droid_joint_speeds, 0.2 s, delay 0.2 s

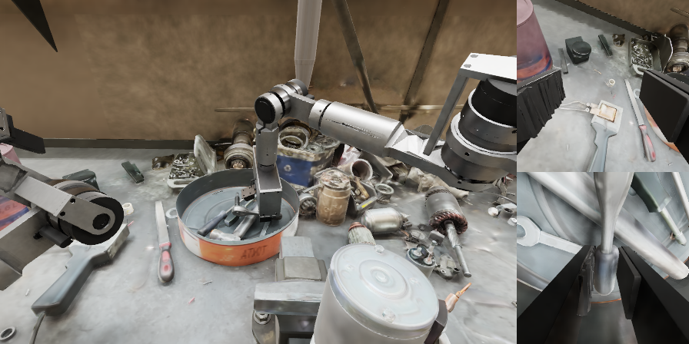R joints 36 96 -13 -15 105 86 -50, 701 -22 46, 26 -1 -96, 96 10 26, 20. L joints -35 94 -106 -111 63 148 24, 596 418 264, 78 1 -62, 20 -95 24, 72. Base. Camera 207 4 441, 87 -2 -49, -2 -100 1

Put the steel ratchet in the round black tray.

[0.01, -0.02, 0.00, -0.03, 0.00, -0.01, 0.02, 0.55, 0.00, 0.00, 0.00, 0.00, 0.00, 0.00, 0.00, 0.00, 0.000, 0.000, 0.00]
